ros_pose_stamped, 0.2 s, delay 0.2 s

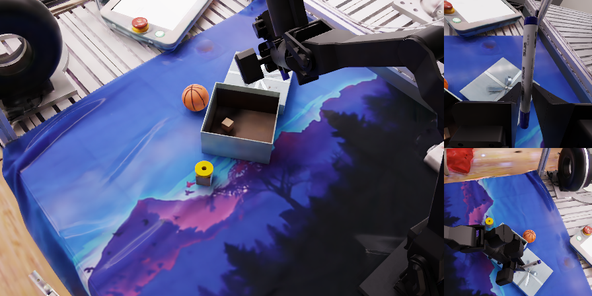R 494 -137 141, 67 -44 -60, -36 -90 26, 11. Camera 46 397 711, 45 -40 -80, -64 -76 1
pose: {position: {x: 0.4938, y: -0.1372, z: 0.1409}, orientation: {x: 0.886, y: -0.111, z: 0.404, w: 0.198}}
gripper: {position: 0.0114}

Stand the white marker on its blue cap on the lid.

pose: {position: {x: 0.5007, y: -0.1610, z: 0.1416}, orientation: {x: 0.810, y: -0.161, z: 0.521, w: 0.217}}
gripper: {position: 0.0064}
